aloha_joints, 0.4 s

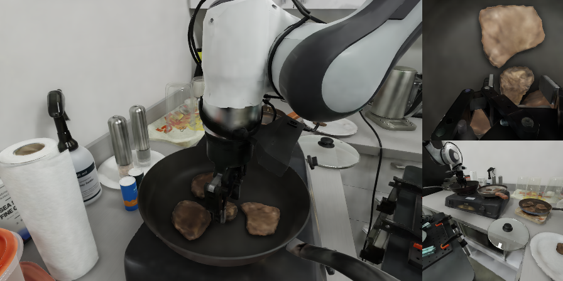R joints 23 21 16 -120 -12 139 35, 450 367 155, -1 -2 -100, -22 98 -1, 66. Camera 257 649 481, 56 -68 -48, -77 -64 1
[0.399, 0.369, 0.287, -2.094, -0.205, 2.431, 0.604, 0.75]

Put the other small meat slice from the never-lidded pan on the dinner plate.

[0.401, 0.375, 0.283, -2.114, -0.212, 2.475, 0.617, 0.75]
